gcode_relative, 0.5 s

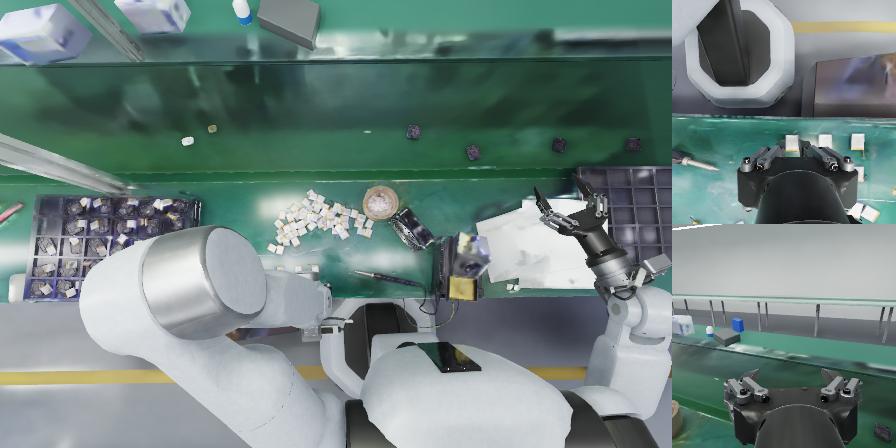R 420 -318 251, 93 27 -25, 28 -96 0, 90. L 197 231 19, -1 0 -100, 0 100 0, 19. Camera 280 170 931, 11 -1 -99, -6 -100 0

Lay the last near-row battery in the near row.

T2 G91 G1 X0.0 Y0.4 Z-1.8 A0.0 B-0.2 C-0.1 S33.6
